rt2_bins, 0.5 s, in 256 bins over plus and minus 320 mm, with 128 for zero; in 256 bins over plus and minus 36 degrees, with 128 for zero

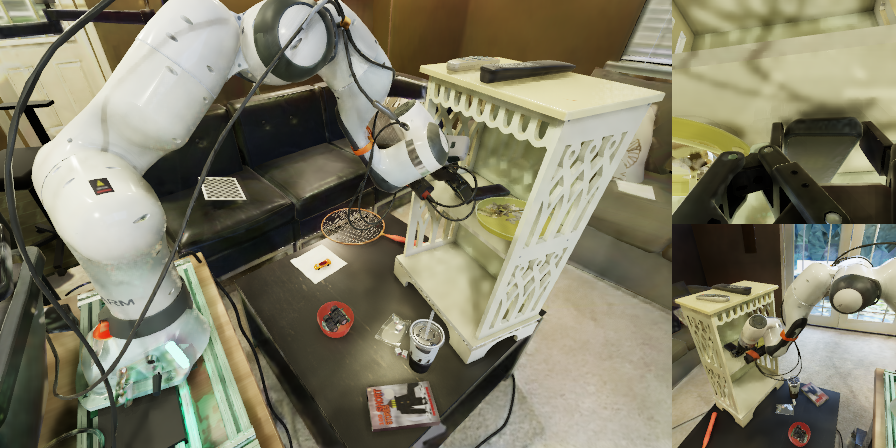R 812 27 414, 60 -18 -78, 30 95 0, 57. Camera 83 -487 912, 41 70 -59, 86 -52 -2

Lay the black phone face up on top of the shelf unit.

0 113 134 140 132 133 138 206
